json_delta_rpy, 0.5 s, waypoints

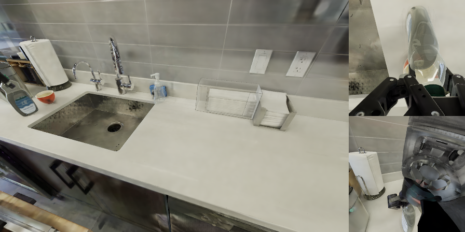R 459 428 177, 34 -3 -94, 10 99 1, 40. Camera 71 -579 482, 75 24 -61, 30 -95 -2

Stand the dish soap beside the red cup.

{"arm": {"position": {"x": -0.9, "y": -2.5, "z": -2.0}, "rotation": {"roll": -0.1, "pitch": 0.1, "yaw": 0.0}, "grip": 0.76}}
